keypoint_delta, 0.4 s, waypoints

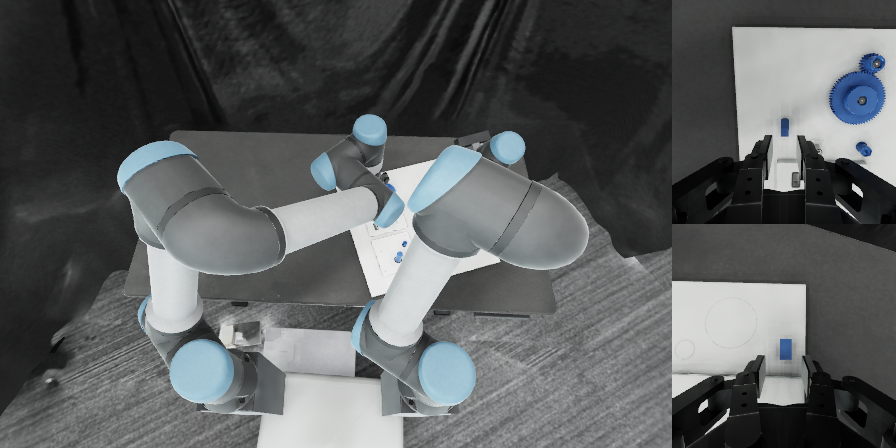R 352 989 672, -12 92 36, 96 1 29, 33. L 65 965 585, 0 100 0, 96 0 27, 22. Camera 1046, -2 89 46, 100 2 0

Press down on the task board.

R500495501497501499506500502 L499500499506501503497501500
